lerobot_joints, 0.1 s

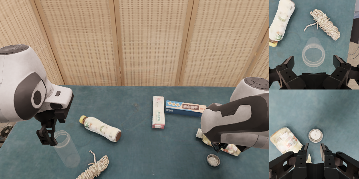R joints -15 -21 12 -170 7 150 98, 326 -284 122, 3 -2 -100, -45 89 -3, 26. L joints 5 -39 7 -164 5 126 50, 313 311 224, 1 0 -100, -100 -3 -1, 85. Camera -37 23 750, 73 4 -68, 3 -100 -2
{"right_j1.pos": -15.1, "right_j2.pos": -21.2, "right_j3.pos": 11.8, "right_j4.pos": -169.8, "right_j5.pos": 6.9, "right_j6.pos": 150.4, "right_j7.pos": 98.4, "right_grip.pos": 31, "left_j1.pos": 4.7, "left_j2.pos": -38.7, "left_j3.pos": 7.0, "left_j4.pos": -163.9, "left_j5.pos": 4.9, "left_j6.pos": 125.6, "left_j7.pos": 50.5, "left_grip.pos": 100}

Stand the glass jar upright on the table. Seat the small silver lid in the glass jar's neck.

{"right_j1.pos": -18.4, "right_j2.pos": -11.0, "right_j3.pos": 14.4, "right_j4.pos": -169.3, "right_j5.pos": 7.3, "right_j6.pos": 158.5, "right_j7.pos": 108.7, "right_grip.pos": 31, "left_j1.pos": 4.8, "left_j2.pos": -37.5, "left_j3.pos": 7.7, "left_j4.pos": -164.0, "left_j5.pos": 5.8, "left_j6.pos": 126.5, "left_j7.pos": 51.7, "left_grip.pos": 100}
